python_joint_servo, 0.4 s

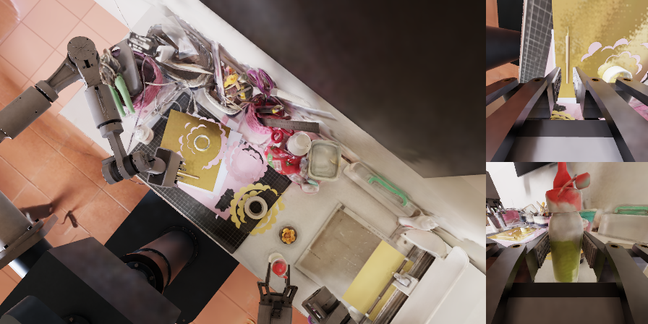R joints -62 87 -65 -107 -79 135 114, 233 -290 110, 83 55 -8, 55 -83 0, 45. L joints 16 82 -14 -118 -66 87 127, 261 111 76, 4 -10 -99, 91 40 -1, 18. Camera 341 -69 1247, 6 5 -100, 63 -77 0
right.servo_j([-1.083, 1.518, -1.128, -1.863, -1.379, 2.354, 1.991])
right.gripper.move(0.045)
left.servo_j([0.284, 1.434, -0.246, -2.068, -1.156, 1.524, 2.218])
left.gripper.move(0.018)

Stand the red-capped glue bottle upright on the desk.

right.servo_j([-1.109, 1.549, -1.135, -1.824, -1.383, 2.330, 1.979])
right.gripper.move(0.034)
left.gripper.move(0.020)
